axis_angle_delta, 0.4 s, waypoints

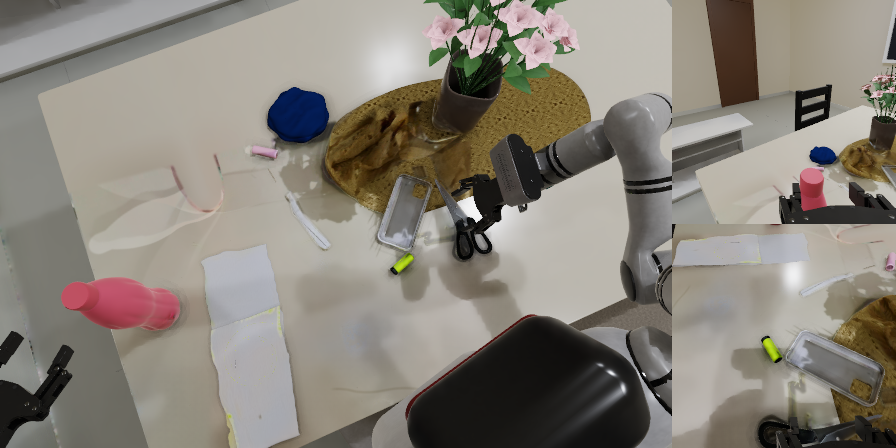R 246 -262 75, 16 44 -89, 92 -39 -2, 64. L 371 353 336, 61 -69 -37, -75 -66 0, 58. Camera 192 62 873, 20 -14 -97, -57 -82 0

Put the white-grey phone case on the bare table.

right position: 0.2 4.3 -3.3; rotation: -0.51 0.02 0.86 36.4
left position: 0.0 0.0 0.0; rotation: 0.66 -0.71 0.25 0.1; gripper: 5.8
